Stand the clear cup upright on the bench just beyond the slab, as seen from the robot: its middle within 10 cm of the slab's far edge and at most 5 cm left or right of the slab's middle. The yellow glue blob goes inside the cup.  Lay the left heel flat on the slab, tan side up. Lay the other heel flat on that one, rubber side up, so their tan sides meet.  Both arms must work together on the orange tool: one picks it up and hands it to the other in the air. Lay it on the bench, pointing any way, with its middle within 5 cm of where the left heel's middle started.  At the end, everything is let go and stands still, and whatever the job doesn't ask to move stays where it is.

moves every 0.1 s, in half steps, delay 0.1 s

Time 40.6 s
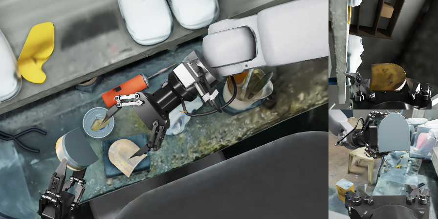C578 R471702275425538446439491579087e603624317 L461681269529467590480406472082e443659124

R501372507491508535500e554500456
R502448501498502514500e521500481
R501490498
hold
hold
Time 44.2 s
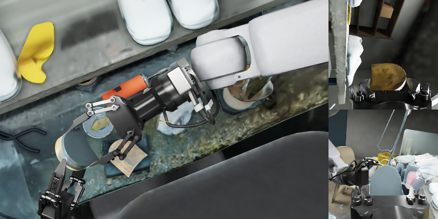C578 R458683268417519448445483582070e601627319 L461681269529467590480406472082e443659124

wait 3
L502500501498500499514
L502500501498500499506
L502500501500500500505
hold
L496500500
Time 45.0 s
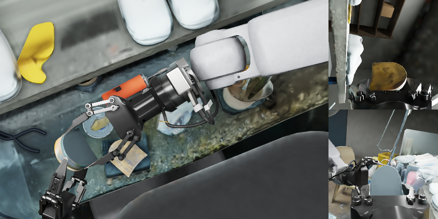C578 R458683268417519448445483582070e600626319 L461681269530467590479406472086e443658124

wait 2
L493504490
L491508481
L491514470e469466497
L492516468e461462498
L495516472
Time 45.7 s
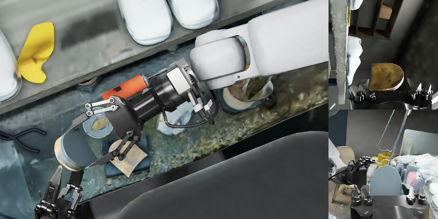C578 R458683268417519448445483582070e600626319 L459682265529466590480407471086e441655124

L498510484
L499508487
L498508484e480482502
L496510483e477482503
L497508486
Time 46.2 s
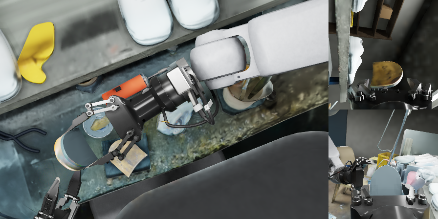C578 R458683268417519448445483582070e600626319 L458684261529466590480406471086e437651123

L497508486
L497508486
L499506488
L500504496
Le488494501
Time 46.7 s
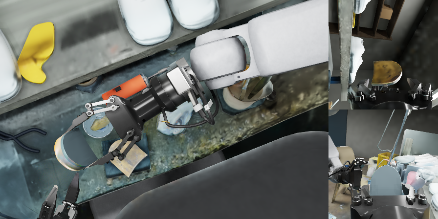C578 R458683268417519448445483582070e600626319 L457685258528466590479406472086e436649123

Le488494501
hold
hold
hold
R497498503499502502490e499502502
R486492507496506500490e494502504
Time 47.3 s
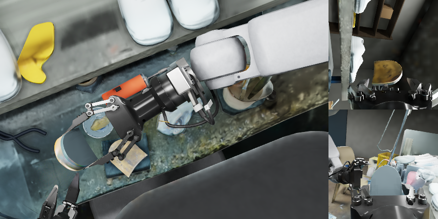C578 R458683268417518448445483582070e600627319 L457685258529467590480406472086e435648124

R469488515489512500490e483502510
R454484519483518499490e472502514
R446486529480524496490e466504518
R440492537477530492490e461504520
R437500538474532491490e454504521
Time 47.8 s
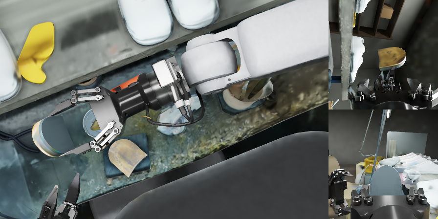C578 R447679275409514461461496592070e594627322 L457685258529467590479406472086e434648124

R439516539471534485490e447506522
R444534543472538479490e442506523
R455550539472538475490e438508521
R467570529472536468490e435508519
R483588519475536463490e431510518
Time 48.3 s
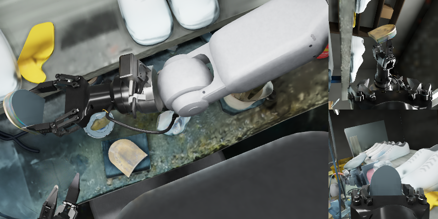C578 R433687288404525491498525597070e580628327 L457685258529467590479406472086e434648124

R501600507476534459490e430510515
R521608492481530454490e430510511
R539612480483526449490e431512509
R557608464486522448490e432512505
R574600460490518448490e434510502
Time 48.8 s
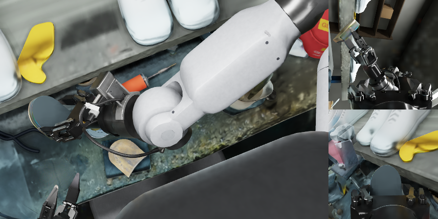C578 R439715289424563511541534585070e562630331 L457685258529467590479406472086e434648124

R585588450492512448490e439510500
R590572450495508452490e442510499
R591558451496504455490e447508496
R587542455497502457490e452508494
R577528464501500463490e459508495
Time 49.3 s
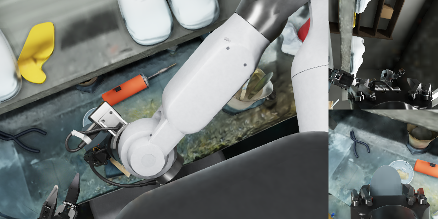C578 R463735278462591513562515577070e548632330 L457685258529467590479406472086e434648124

R561518470501498472490e466508494
R547512477500498480490e477506497
R528506486499498487490e486504498
R510502491e492504499
hold
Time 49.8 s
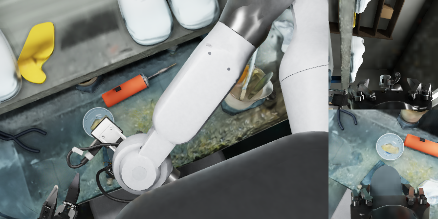C578 R476739273481597513563502577070e541633330 L457685258529467590479406472086e434648124

hold
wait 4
R500514500
R500524500
R503524499
R502522501
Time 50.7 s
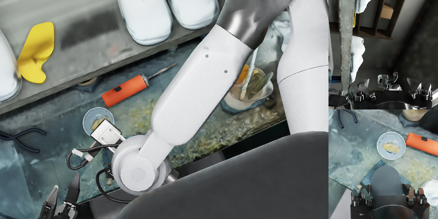C578 R476741273481597513563502578070e540635329 L457685258529467590479406472086e434648124

R502524501e488498497
R503520499e487494499
R501512503
R501506503502500501519
R501504503502500501519
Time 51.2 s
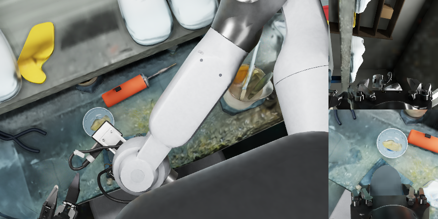C578 R475746273481597513563502578071e539636329 L457685258529467590479406472086e434648124

R504502500500500500516
R505502498498500499505
R505502498
hold
hold
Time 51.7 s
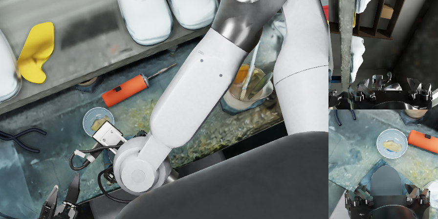C578 R476746273481597513563502578087e539636329 L457685258529467590479406472086e434648124

R503490499
R503478499
R497468501
R497468501
R497468501
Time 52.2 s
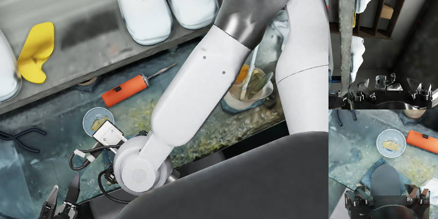C578 R476742272481597513563502578087e540634329 L457685258529467590479406472086e434648124

R499468502
R499476502
R499478502
R500472500
R497468501
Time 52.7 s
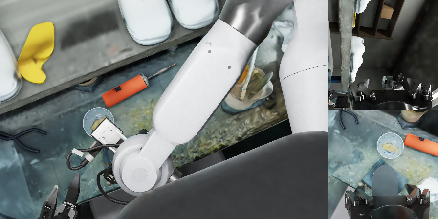C578 R477736272481597513563502578087e541630330 L457685258529467590479406472086e434648124

R497468501
R499478502
R497488501e506506501
R499496502e504510502
hold
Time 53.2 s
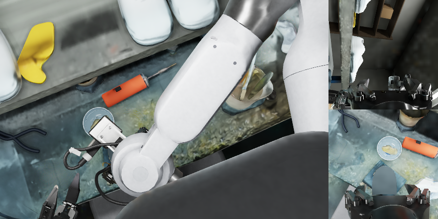C578 R477731272481597513563502578087e542628330 L457685258529467590479406472086e434648124

hold
hold
R497502503501500503500e502502501
R492508514501504507500e513502501
R492518527501508512500e527502503
R491524542503510519500e540504504
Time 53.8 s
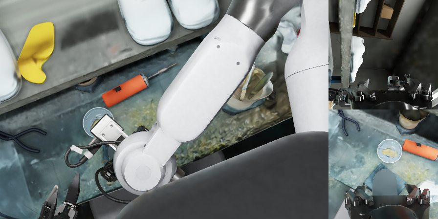C578 R475732274477596514564504577087e545628330 L457685258529467590479406472086e434648124

R489528550503510523500e550504505
R492530553504508526500e557506503
R496526555505508528500e565506502
R503522549504506530500e571506498
R508514541503500532500e576504496
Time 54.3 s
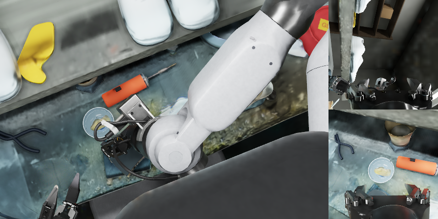C578 R470737288454586521566518573087e559629331 L457685258529467590479406472086e434648124

R517508527503496532500e578504492
R520500513503494532500e575504489
R524494495500492530500e572504486
R528488482499490528500e568504484
R530484472500488526500e560502483
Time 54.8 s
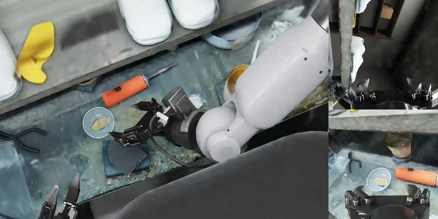C578 R472736292430569520555534577087e577630329 L457685258529467590479406472086e434648124

R530482467499488522500e551502483
R527484468497490516500e544502484
R521486472499492513500e532502488
R514492482499496508500e516502494
R506500492e505502498
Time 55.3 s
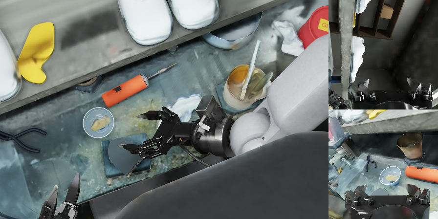C578 R478730284416553511538544581087e589631324 L457685258529467590479406472086e434648124

hold
hold
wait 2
R499502506504498500500e495498502
R496508518515488500500e484490506
R494520534530476500500e466480513
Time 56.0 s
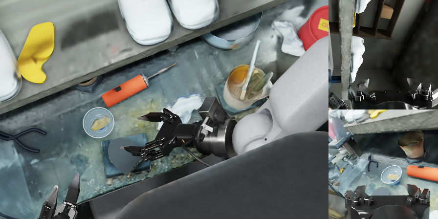C578 R478730284415552510536543583087e589630325 L457685258529467590479406472086e434648124

R495530552544466500500e451470518
R499536563553458499500e442462518
R505540574560452498500e436456516
R512542582561446494500e432450512
R521540588561446490500e434446506
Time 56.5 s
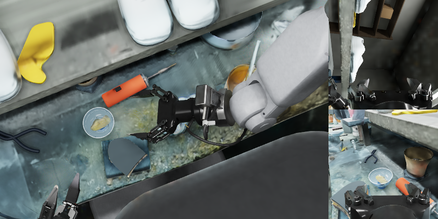C578 R477738296413549498499502600087e576622328 L457685258529467590479406472086e434648124

R526534590558450488500e440448502
R528526582549456489500e448456499
R524518570537466490500e460464498
R517510547523480493500e475478498
R508504521508492497500e489490500
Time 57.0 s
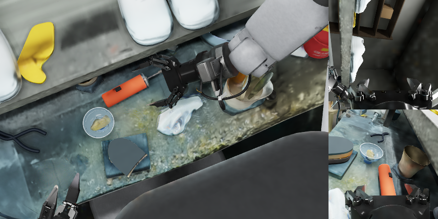C578 R483744314420559488460464584087e563612329 L457685258529467590479406472086e434648124

R504502506
hold
hold
hold
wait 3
R490508498501500498468
